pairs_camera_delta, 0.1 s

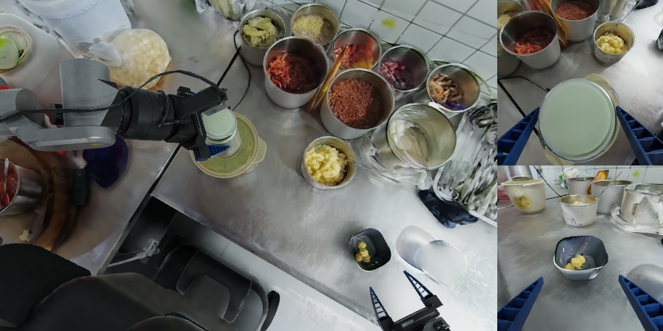R 377 316 717, -36 -76 54, 92 -38 9, 100. L -70 -90 621, 63 -3 78, 31 93 -21, 100. Camera 839, 0 -23 -97

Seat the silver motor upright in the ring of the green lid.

R: position x=+0 y=+0 z=+0 grip=+1 | L: position x=-4 y=+2 z=-7 rotation rx=-0.2 ry=-0.5 rz=+0.6 grip=+1
